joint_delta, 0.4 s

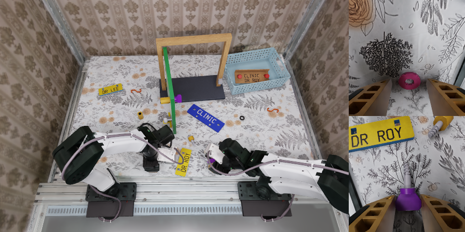R joints 54 58 10 -7 -5 -8, 121 -114 13, 26 51 -82, 89 -45 0, 33. L joints -54 85 38 -43 -1 37, 126 140 12, 0 0 -100, -100 0 0, 51. Camera -181 22 950, 49 3 -87, 0 -100 -3

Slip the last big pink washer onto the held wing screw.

R500500500500500500467 L499504498503501500449
